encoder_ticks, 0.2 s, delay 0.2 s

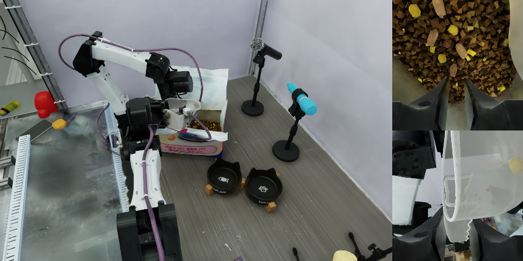R joints 81 71 55 5 20 85, 84 117 315, 46 87 -19, 4 -23 -97, 27. L joints -30 68 54 -64 4 16, 163 207 125, 13 -17 -98, -73 -69 2, 17. Camera 8 -529 843, 24 65 -72, 94 -34 0
2975,2861,2670,2106,2272,3017,27,1705,2818,2657,1320,2092,2229,17

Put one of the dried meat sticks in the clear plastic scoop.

2975,2861,2670,2106,2272,3017,0,1709,2824,2629,1369,2092,2237,17
